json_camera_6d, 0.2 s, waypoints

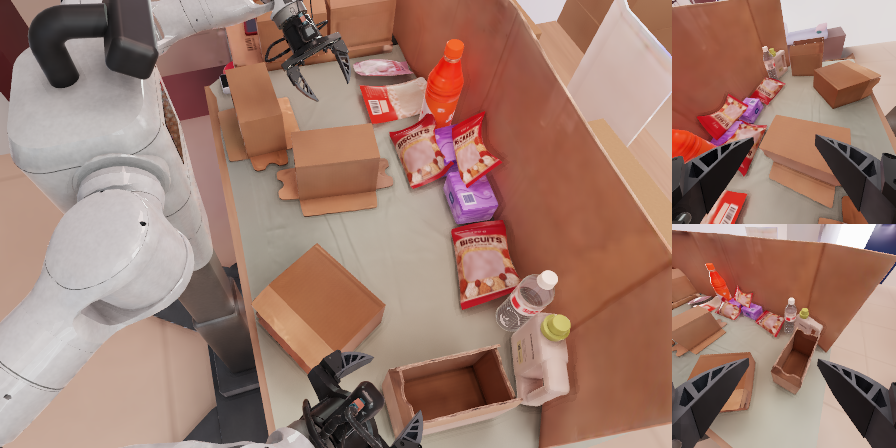R 69 223 605, 62 -16 77, 65 65 -39, 89. L -12 -311 1036, 50 84 19, -84 53 -10, 90. Camera 993, 0 -51 -86
{"right": {"position": [0.069, 0.223, 0.605], "rotation": [0.442, -0.740, -0.506, 0.650, 0.654, -0.387], "gripper": 0.089}, "left": {"position": [-0.012, -0.311, 1.036], "rotation": [0.181, 0.108, -0.978, -0.845, 0.526, -0.099], "gripper": 0.090}}

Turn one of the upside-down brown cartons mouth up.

{"right": {"position": [0.069, 0.223, 0.605], "rotation": [0.442, -0.740, -0.506, 0.650, 0.654, -0.387], "gripper": 0.089}, "left": {"position": [-0.009, -0.296, 1.063], "rotation": [0.112, 0.211, -0.971, -0.910, 0.414, -0.016], "gripper": 0.090}}
